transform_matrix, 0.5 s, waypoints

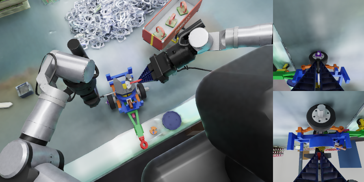R 385 -25 132, 11 77 -63, -99 16 3, 7. L 407 164 123, -3 -3 -100, 99 -15 -2, 10. Camera 92 151 918, 31 -17 -94, -48 -88 0
right matrix: -0.124 -0.986 0.109 0.385 -0.622 0.163 0.766 -0.025 -0.773 0.027 -0.633 0.132; gripper: 0.007
left matrix: 0.150 0.988 -0.026 0.407 0.988 -0.151 -0.029 0.164 -0.033 -0.022 -0.999 0.123; gripper: 0.010

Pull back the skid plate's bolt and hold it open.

right matrix: -0.124 -0.986 0.110 0.385 -0.622 0.163 0.766 -0.025 -0.773 0.026 -0.634 0.131; gripper: 0.000
left matrix: 0.157 0.987 -0.028 0.404 0.987 -0.158 -0.037 0.151 -0.041 -0.022 -0.999 0.123; gripper: 0.000
